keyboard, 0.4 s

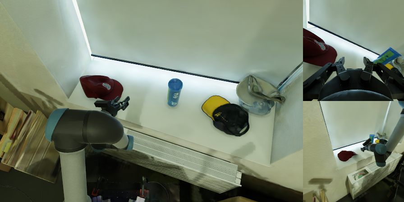R -162 1124 594, 45 35 82, 84 -48 -26, 65. Camera 1257, 0 89 46, 100 0 0

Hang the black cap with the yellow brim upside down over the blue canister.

> d71 r20 s19 i9 e15 j17
